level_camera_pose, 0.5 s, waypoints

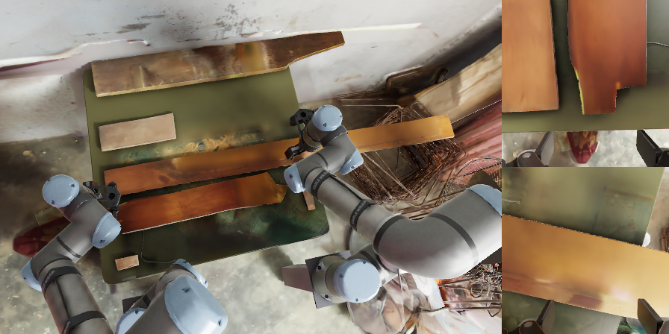R 305 1187 397, 0 100 -1, 91 0 42, 88. L -360 1150 172, -1 100 0, 18 1 -98, 88. Camera 1239, 10 96 27, 99 -10 0
R576797349500600499591500542088 L410787293499600500518501402088

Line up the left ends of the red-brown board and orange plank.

R591800338500600499598500519088 L410787293499600500518501402087
